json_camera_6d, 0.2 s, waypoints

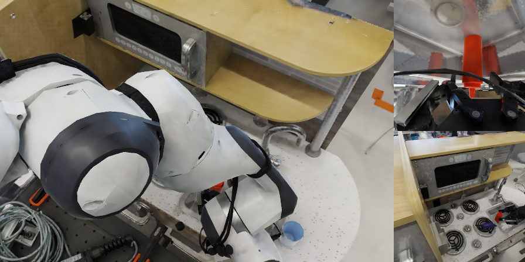R 52 142 963, -21 -31 93, -97 20 -15, 61. Camera 897, 0 -54 -84
{"arm": {"position": [0.052, 0.142, 0.963], "rotation": [0.135, 0.929, 0.344, -0.969, 0.196, -0.149], "gripper": 0.061}}

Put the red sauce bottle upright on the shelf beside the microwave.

{"arm": {"position": [0.053, 0.142, 0.966], "rotation": [0.161, 0.925, 0.344, -0.965, 0.221, -0.144], "gripper": 0.057}}
